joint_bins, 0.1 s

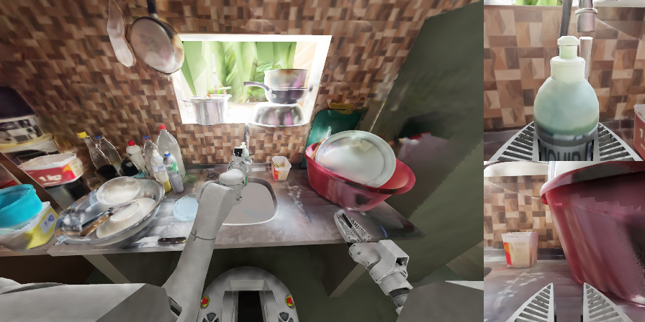R joints -126 -43 2 -101 37 46 -6, 261 -397 176, 100 4 0, 4 -100 0, 29. L joints 67 -4 26 -131 -6 60 25, 505 21 324, 96 -11 -27, -12 -99 0, 58. Base. Camera -118 27 679, 86 0 -50, 0 -100 0

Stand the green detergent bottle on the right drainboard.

128 128 128 128 128 128 128 64 126 128 135 131 128 127 127 38 128 128 128
